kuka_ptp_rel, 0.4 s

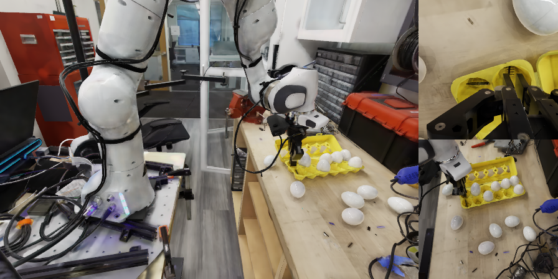R joints 17 25 -1 -124 -5 156 29, 563 165 43, 10 -1 -100, 14 99 0, 11. Camera 226 -481 478, 2 88 -47, 100 -1 2

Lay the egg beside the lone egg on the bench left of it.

PTP_REL {A1 -1.76, A2 -4.87, A3 1.41, A4 -4.56, A5 -2.01, A6 5.08, A7 -8.72}
GRIP(46.2)
